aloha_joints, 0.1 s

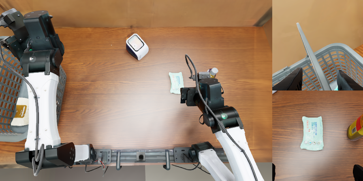R joints 10 54 50 -48 6 8, 267 -218 202, 63 0 -78, 0 -100 0, 92. L joints 5 89 99 -41 -64 -6, 365 431 430, 31 93 -22, 85 -37 -36, 40. Camera 29 34 896, 33 -1 -95, -2 -100 0
[0.093, 1.556, 1.736, -0.714, -1.113, -0.105, 0.41, 0.182, 0.949, 0.869, -0.844, 0.103, 0.140, 0.94]

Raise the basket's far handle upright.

[0.103, 1.482, 1.665, -0.701, -1.112, -0.143, 0.40, 0.182, 0.949, 0.869, -0.844, 0.103, 0.140, 0.95]
